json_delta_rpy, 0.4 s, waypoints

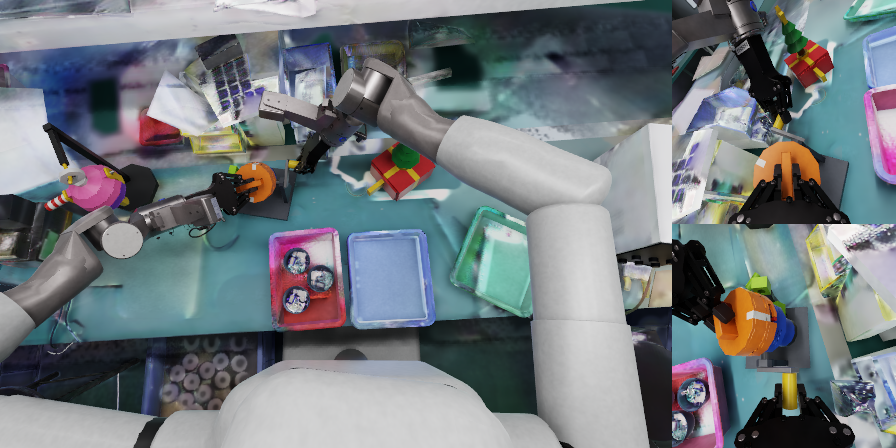R 479 112 116, -7 52 -85, 97 -15 -17, 18. L 419 210 149, 51 -73 -45, -82 -26 -50, 12. Camera 138 3 855, 27 4 -96, 1 -100 -4

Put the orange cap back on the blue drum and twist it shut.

{"right": {"position": {"x": 0.1, "y": 0.0, "z": 0.0}, "grip": 0.00}, "left": {"position": {"x": 1.9, "y": 1.8, "z": -4.4}, "rotation": {"roll": -0.7, "pitch": 0.3, "yaw": 0.4}, "grip": 0.00}}
